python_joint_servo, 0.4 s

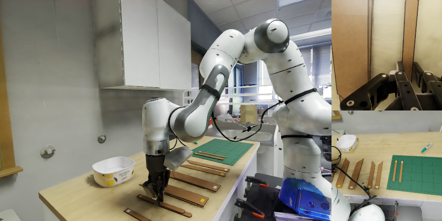R joints 34 19 11 -126 -7 143 44, 398 393 17, 0 0 -100, -9 100 0, 16. Camera 49 797 362, 60 -80 -7, -80 -60 -4
arm.servo_j([0.585, 0.328, 0.190, -2.192, -0.121, 2.504, 0.770])
arm.gripper.move(0.016)

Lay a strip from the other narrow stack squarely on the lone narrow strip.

arm.servo_j([0.574, 0.245, 0.204, -2.196, -0.091, 2.427, 0.747])
arm.gripper.move(0.000)
